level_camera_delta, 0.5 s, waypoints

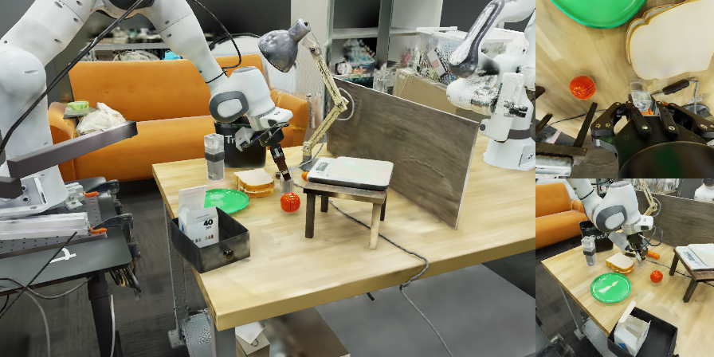R 55 513 1302, 34 94 2, -9 1 100, 38. Camera 576, 0 38 93, 100 0 0

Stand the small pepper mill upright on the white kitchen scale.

R552334430500500501482
